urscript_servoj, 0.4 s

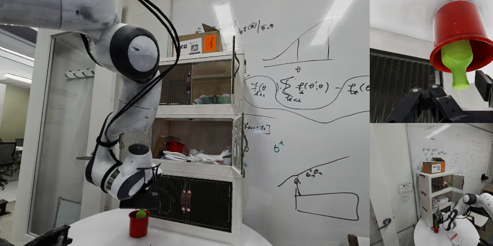R joints -23 72 23 -104 -19 202 -30, 682 84 118, 56 30 -77, -48 88 0, 48. Camera 3 -410 423, 91 41 8, 41 -91 4
servoj([-0.3976, 1.2555, 0.4037, -1.8097, -0.3283, 3.5282, -0.5292])
rq_move(115)

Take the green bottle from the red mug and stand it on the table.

servoj([-0.3918, 1.2483, 0.3985, -1.8206, -0.3234, 3.5331, -0.5210])
rq_move(242)
